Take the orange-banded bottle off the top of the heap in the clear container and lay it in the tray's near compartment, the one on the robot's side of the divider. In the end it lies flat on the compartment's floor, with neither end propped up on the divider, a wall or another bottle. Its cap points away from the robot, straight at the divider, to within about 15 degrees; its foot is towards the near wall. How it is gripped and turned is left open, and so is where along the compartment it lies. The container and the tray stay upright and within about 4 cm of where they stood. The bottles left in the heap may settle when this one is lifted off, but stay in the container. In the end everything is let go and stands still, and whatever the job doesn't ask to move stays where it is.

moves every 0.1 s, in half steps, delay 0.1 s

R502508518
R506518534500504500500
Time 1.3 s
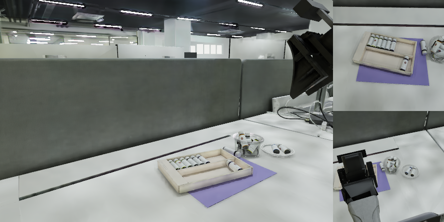C513 R581518365458567561582499557074

R508538570500508502493
R510558596498512500493
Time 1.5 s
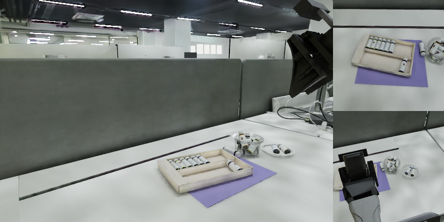C513 R582519369459565564584499555069

R510576617498514500491
R510580623498516502500
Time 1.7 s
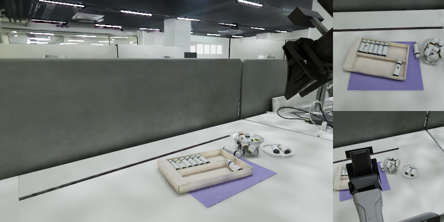C513 R583524378463566565587500550064

R508576625501516506491
R507570630504520507500
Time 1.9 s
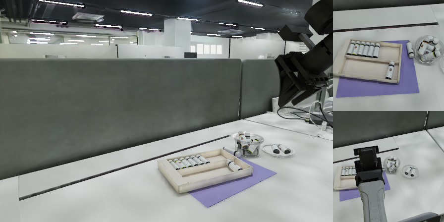C513 R585531388467567566589500545058

R504562633506522509491
R501556637509524510500
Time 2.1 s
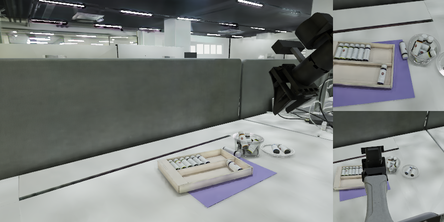C513 R586538397470568567592501540053

R503556637509528510490
R506562636506530509500
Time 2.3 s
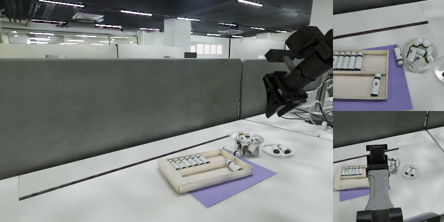C513 R586542408472566570594503535047

R508568634506530509490
R509576631504530507500
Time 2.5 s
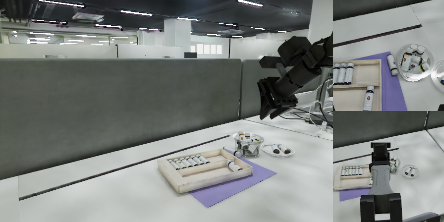C513 R586547418475564573596504529041

R508580625502530508495
R505584622501528506500
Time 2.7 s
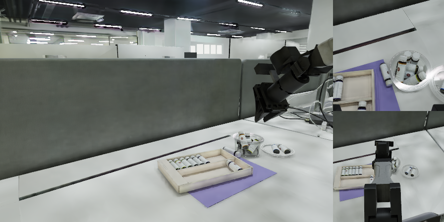C513 R586552429479563575597506522036

R504580606501524506500
R502578590499520504500
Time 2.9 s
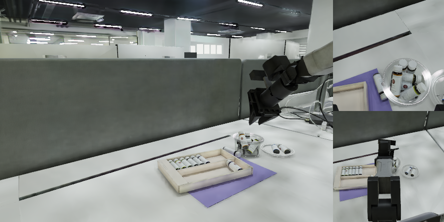C513 R585556436482562576598507518036

R504564561497516503500
R504554544496512501500
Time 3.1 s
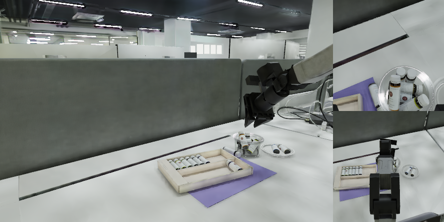C513 R584562445484561578599508513036

R508542519494508499500
R509538504494506499500
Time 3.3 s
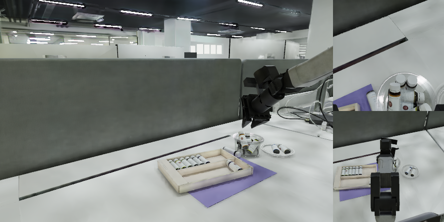C513 R584562448485560579599509512036

R511540495491506498500
R513542493489504498500
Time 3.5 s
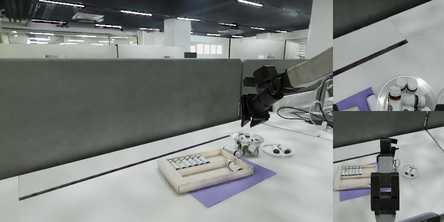C513 R584562449485559579599509512036

R513542493489504498500
R511542493489504498500
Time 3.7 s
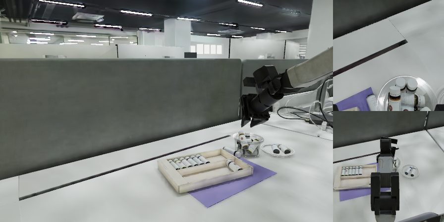C513 R584562449486559579599509511036

R510538491491504498500
R506530492493502497500
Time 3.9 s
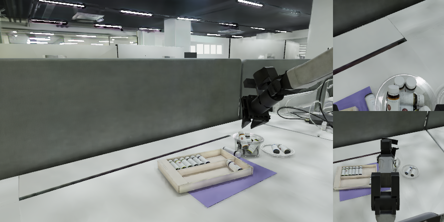C513 R585565448487561578599509510036

R503514493
R501506496
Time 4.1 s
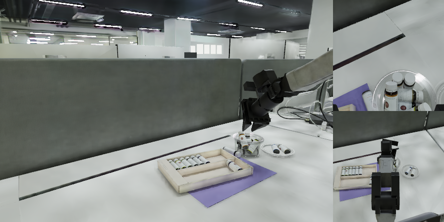C513 R585566448487562578599509510036

R501504496
R501504496
R501504496
R501504496
R501504496
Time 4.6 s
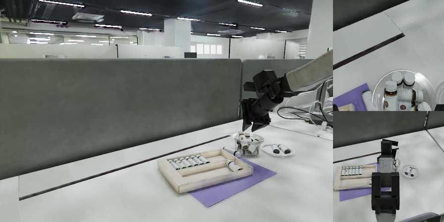C513 R585567448487562577599508509036

hold
hold
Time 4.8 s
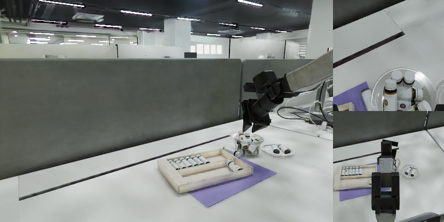C513 R586567447487563577599508509036

R498496502
R498494502
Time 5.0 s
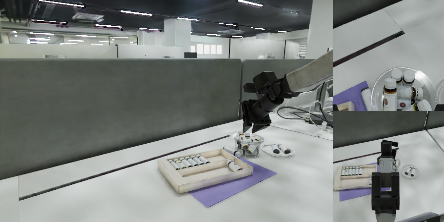C513 R586568447488563577599508509036

R498494502
R496502519506500501500
R494508538513502501500
R491524559519502504500
R489534576526502504500
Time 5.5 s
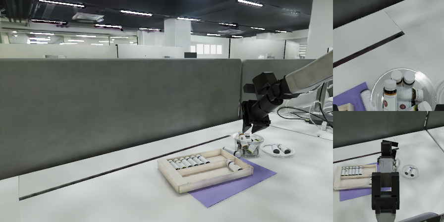C513 R585570450488561578599508509036

R492536563521502503500
R497526548517502502500
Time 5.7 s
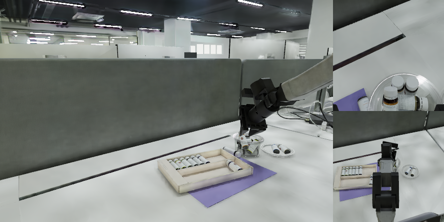C513 R584576454488558580599509509036

R499508531513502501500
R498496527511500502500
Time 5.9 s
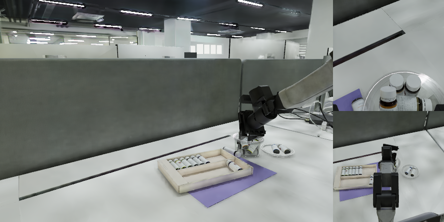C513 R584578455488557581599509508036

R499496521508500500500
R500498518506500501500
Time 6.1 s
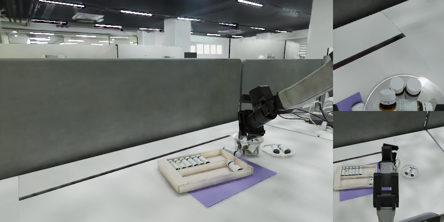C513 R584579456488557581599509508036

R500496516
R500494516506500501500
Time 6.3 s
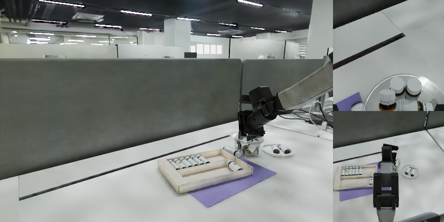C513 R584579456488557581599509508036

R500494516506500501500
R500494516506500501500
R501494512
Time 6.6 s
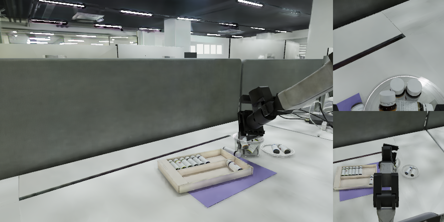C513 R584579456488556582599509508036

R500494508
R499494506
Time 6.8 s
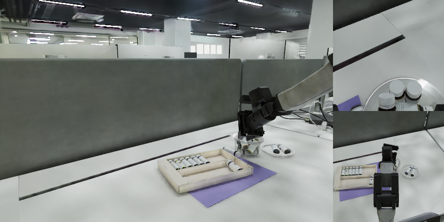C513 R584579457488555582599509508036

R499494504
hold
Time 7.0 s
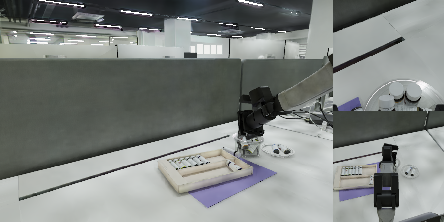C513 R584578458488555583599509508036

hold
hold
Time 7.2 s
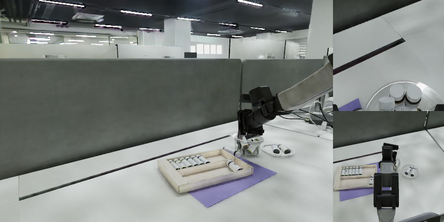C513 R584578458488554583599509509036

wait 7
R500502498498500500464
R500502498498500500464
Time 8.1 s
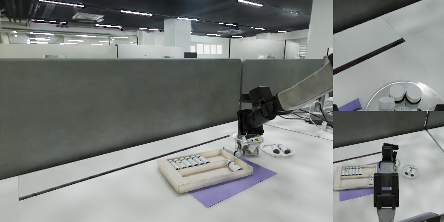C513 R584578458488554583599509509022

R500502498498500500479
R500502498498500500481
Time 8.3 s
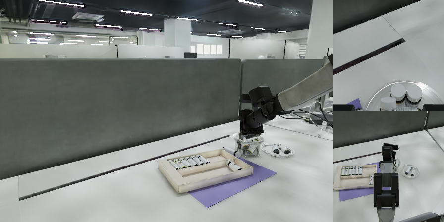C513 R584578458488554583599509509020

R500502498500500500481
R500502498500500500481
R499454506507500503490
R499406513515500505490
R500366518522500505490
R501326520528500508490
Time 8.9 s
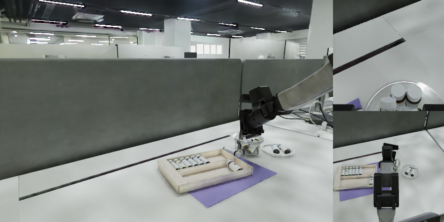C513 R584577458488554583599509509020

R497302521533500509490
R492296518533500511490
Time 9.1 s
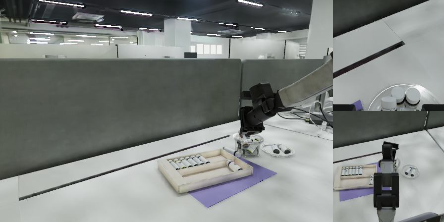C513 R584568459487550585599510509000

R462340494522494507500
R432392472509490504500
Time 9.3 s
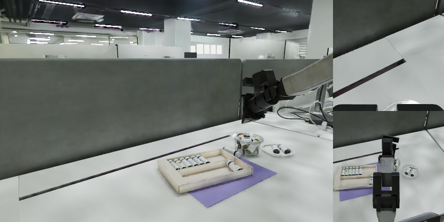C513 R584558460486545588599511510000

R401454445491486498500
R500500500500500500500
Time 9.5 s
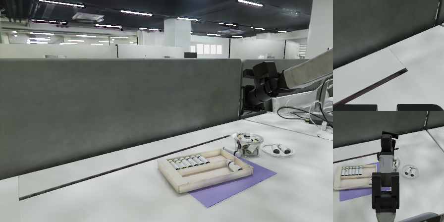C513 R579553459485544588599511512000

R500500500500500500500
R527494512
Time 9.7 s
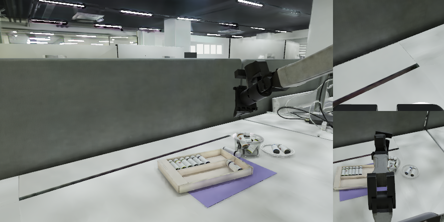C513 R575553457482545588598511515000

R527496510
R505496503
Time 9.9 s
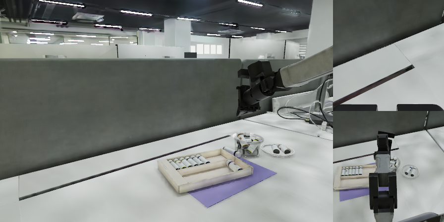C513 R580553459485545588599511511000

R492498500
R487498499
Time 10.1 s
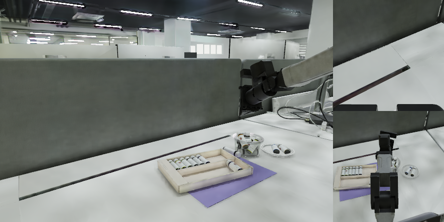C513 R580553459485545588599511511000

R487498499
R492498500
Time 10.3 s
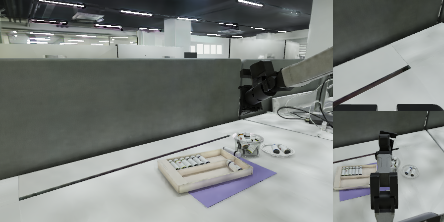C513 R580553459485545588599511511000

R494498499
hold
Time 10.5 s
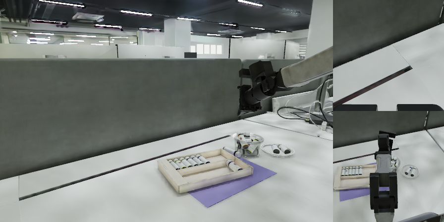C513 R579552459484544589599511512000

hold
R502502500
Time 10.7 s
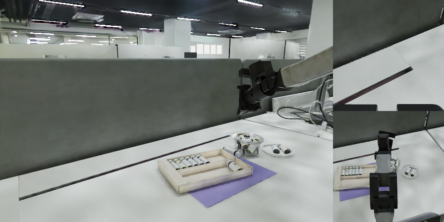C513 R579552459484543589599511512000

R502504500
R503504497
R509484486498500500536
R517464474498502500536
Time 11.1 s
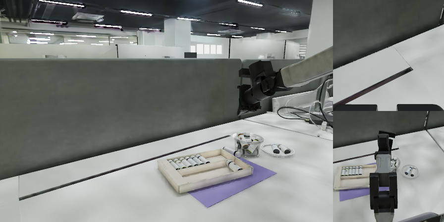C513 R579553459484544588599511512008

R530474450492502500528
R540470433487504499506
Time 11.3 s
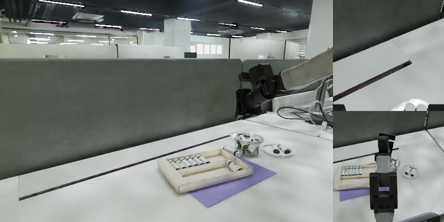C513 R580558455485549586599510511038

R539470436488504501500
R537480444488504501500
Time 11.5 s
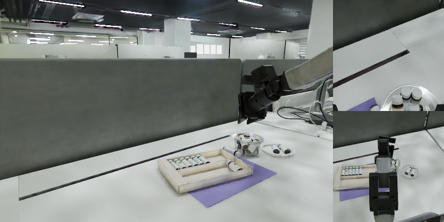C513 R582559450486553584599509511036

R528514463485504499500
R522546472483502498500
